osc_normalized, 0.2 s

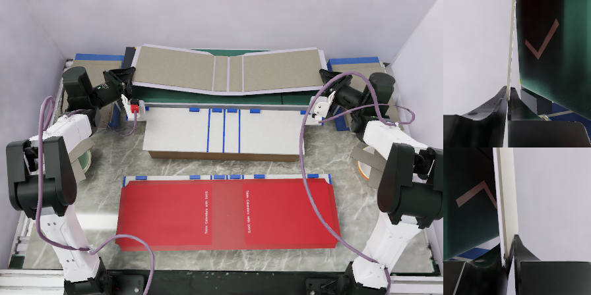R 578 -275 156, 67 71 -22, 24 8 97, 6. L 583 275 151, 66 -72 -23, -26 7 -96, 6. Camera 6 6 914, 41 1 -91, 2 -100 0

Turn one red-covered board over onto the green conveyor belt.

[-0.001, -0.004, 0.003, -0.038, 0.041, -0.038, 0.58, -0.002, -0.001, -0.003, 0.041, 0.041, 0.037, 0.00]
